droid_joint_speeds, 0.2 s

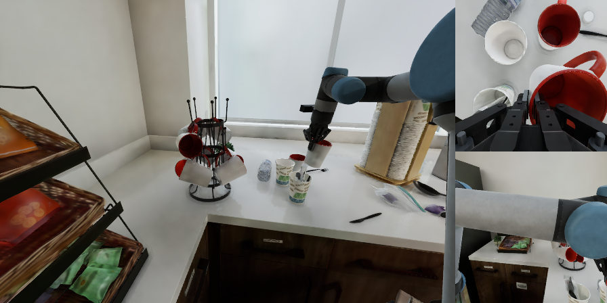R joints -234 -69 78 -106 -85 -28, 512 -454 218, 13 -5 -99, -45 -90 -1, 5. Camera 277 341 475, 62 -70 -36, -74 -67 1

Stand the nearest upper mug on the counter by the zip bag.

[-0.15, 0.08, 0.35, -0.32, -0.25, -0.07, 1.00]
